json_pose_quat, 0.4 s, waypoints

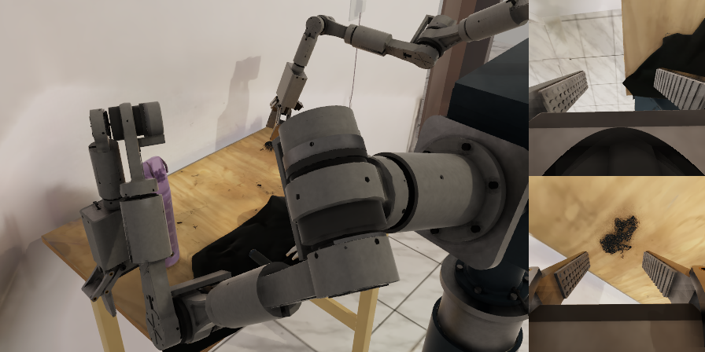R 686 -235 51, 21 27 -94, -79 61 0, 70. L 371 430 110, -2 0 -100, -3 -100 0, 81. Camera -205 710 750, 58 -60 -55, -72 -70 0
{"right": {"position": [0.686, -0.235, 0.051], "rotation": [0.154, -0.433, 0.885, 0.076], "gripper": 0.070}, "left": {"position": [0.371, 0.430, 0.110], "rotation": [0.001, 1.000, -0.014, -0.008], "gripper": 0.081}}

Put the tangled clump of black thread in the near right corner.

{"right": {"position": [0.689, -0.238, 0.019], "rotation": [0.158, -0.426, 0.888, 0.075], "gripper": 0.072}}
